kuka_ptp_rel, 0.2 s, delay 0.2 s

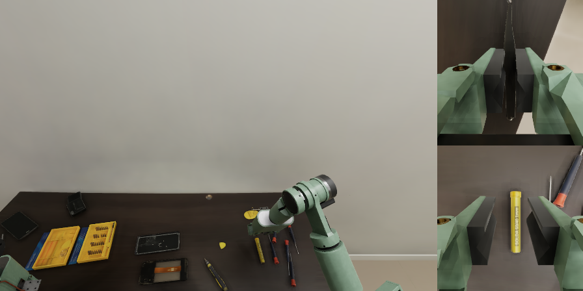R joints 120 -105 -97 -104 -7 112 18, 496 -148 114, 33 4 -94, 10 -100 -1, 25. L joints 92 94 -101 -123 -9 120 68, 304 536 48, -1 0 -100, -97 -26 1, 8. Torso joints 653. Base. Camera 100 2 793, 80 0 -61, 0 -100 1

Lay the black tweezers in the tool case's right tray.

R: GRIP(24.4)
L: PTP_REL {A1 -6.72, A2 0.66, A3 -2.19, A4 3.32, A5 2.08, A6 3.30, A7 -7.97}
L: GRIP(2.9)
